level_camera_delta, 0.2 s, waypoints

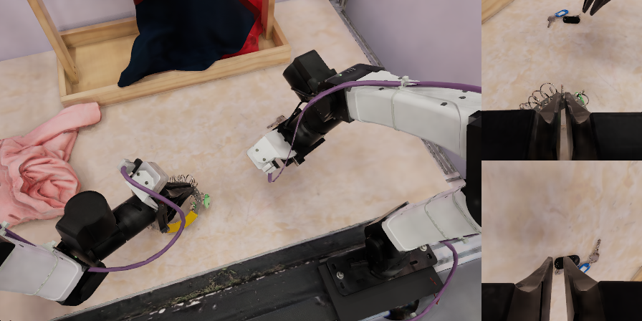R 96 653 431, -41 91 8, -60 -33 73, 13. L -107 630 322, 72 11 69, 69 2 -72, 6. Camera 724, -1 85 52, 100 1 0

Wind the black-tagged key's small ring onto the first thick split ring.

R537504524518510487499 L500500500500500500494
